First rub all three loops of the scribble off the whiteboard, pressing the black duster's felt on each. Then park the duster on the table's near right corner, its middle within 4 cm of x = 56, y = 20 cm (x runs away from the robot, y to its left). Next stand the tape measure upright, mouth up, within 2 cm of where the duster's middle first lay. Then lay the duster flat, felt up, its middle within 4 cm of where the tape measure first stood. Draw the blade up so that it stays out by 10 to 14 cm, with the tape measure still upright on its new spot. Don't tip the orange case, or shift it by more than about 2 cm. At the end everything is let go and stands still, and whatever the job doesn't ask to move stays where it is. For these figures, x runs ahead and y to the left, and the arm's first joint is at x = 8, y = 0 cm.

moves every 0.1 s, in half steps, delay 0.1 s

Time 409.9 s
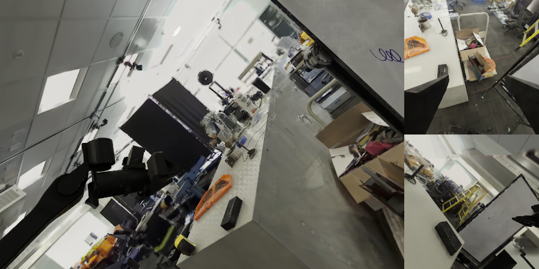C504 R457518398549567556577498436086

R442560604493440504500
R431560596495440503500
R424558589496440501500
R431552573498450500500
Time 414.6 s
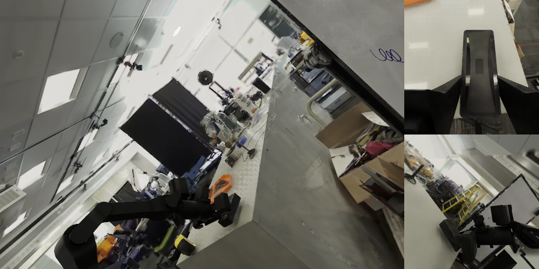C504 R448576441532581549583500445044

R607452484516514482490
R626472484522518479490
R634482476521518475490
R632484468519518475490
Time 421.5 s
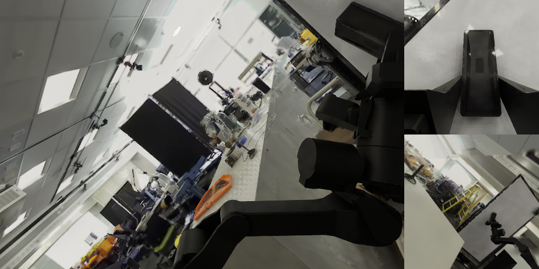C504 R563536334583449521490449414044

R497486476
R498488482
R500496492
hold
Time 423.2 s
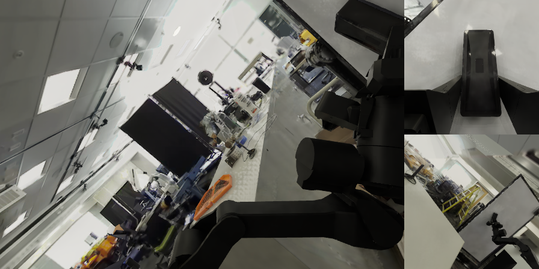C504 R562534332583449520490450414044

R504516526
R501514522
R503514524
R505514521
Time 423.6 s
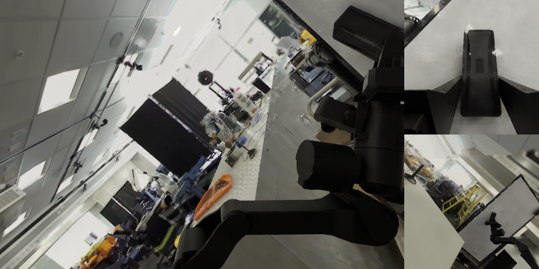C504 R562537337583448520489450414044

R503514524
R501514524
R503514522
R503510514
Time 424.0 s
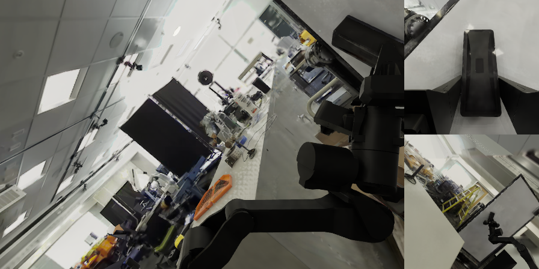C504 R563540341583449520490450414044

R505506513
R505508513
R505510515
R501510514
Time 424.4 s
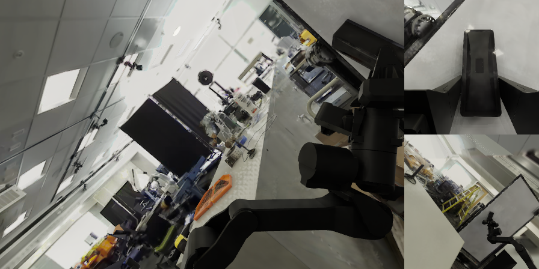C504 R563541344583448520489450414044

R501508514
R503508514
R502506510
R500506508
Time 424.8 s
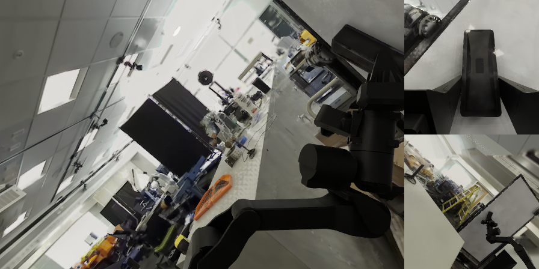C504 R564543346583448520490450414044

R500506508
R502506508
R502506508
R502506508
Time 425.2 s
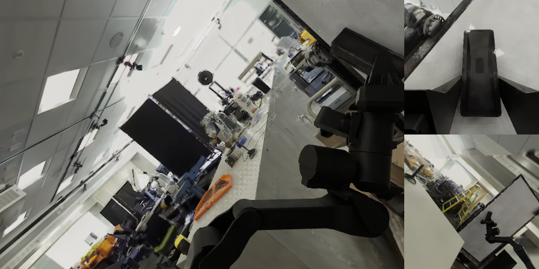C504 R564544348583449520490450414044

R501506506
R501504506
R506504507
R506504507
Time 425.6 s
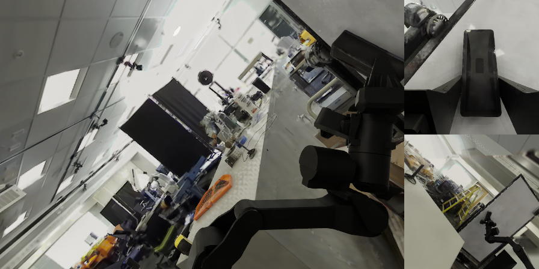C504 R564545349583449520489450414044

R504504507
R502508508
R502504508
R501504506
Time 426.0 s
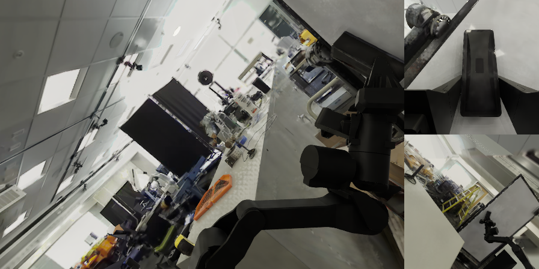C504 R564545351583448520490450414044

hold
hold
hold
R500500500
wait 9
R500494492
R498490482
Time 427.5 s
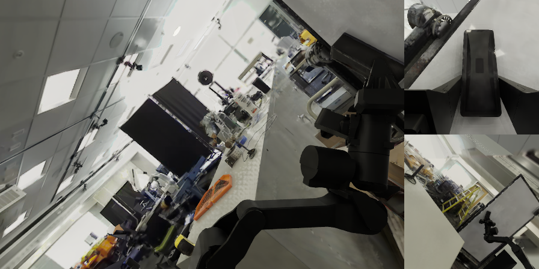C504 R564546351583449520490450414044

R499488476
R498484472
R498484474
R499484476
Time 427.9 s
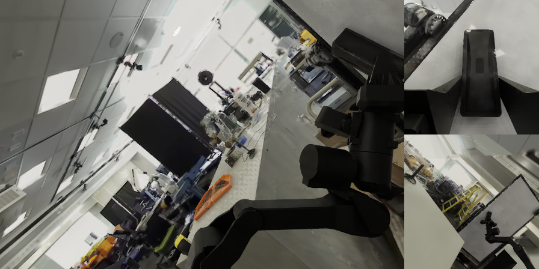C504 R564544348584449520490449414044

R501484475
R502484473
R500484473
R496484474
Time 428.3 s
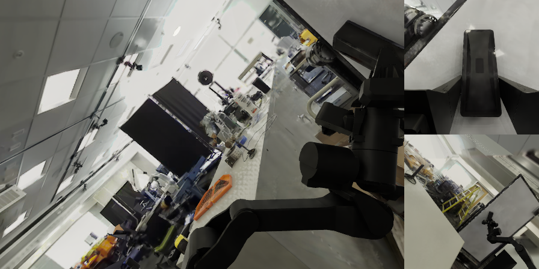C504 R564541343583449521490449414044

R496490484
R498490484
R499486480
R497484478
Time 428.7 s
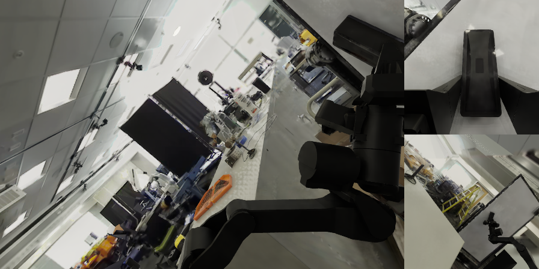C504 R563539340584449521490449414044

R498488480
R498490484
R499492486
R499490488
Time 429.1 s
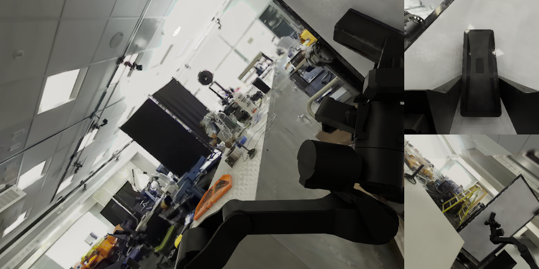C504 R563537337584449521490450414044

R502494489
R501492487
R499490488
R499492488
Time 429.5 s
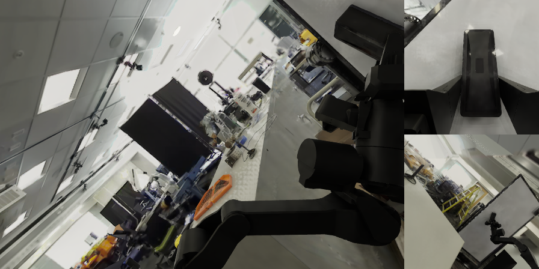C504 R563536335584449521490450414044

R499492488
R498488484
R497486478
R498488482
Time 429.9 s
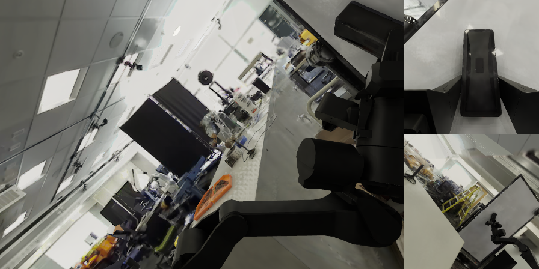C504 R562535333584449521490450414044

R504496489
R502498498
hold
R500500500
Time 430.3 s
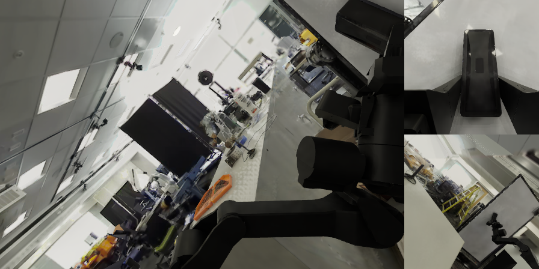C504 R562534332583449520490450414044

hold
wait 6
R502506508
R502510516
R501512522
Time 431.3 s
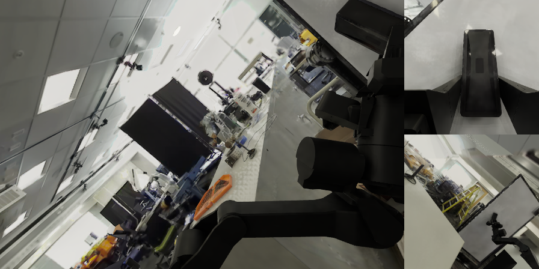C504 R562534332583448520489450414044

R501516524
R503514522
R507516523
R507514521
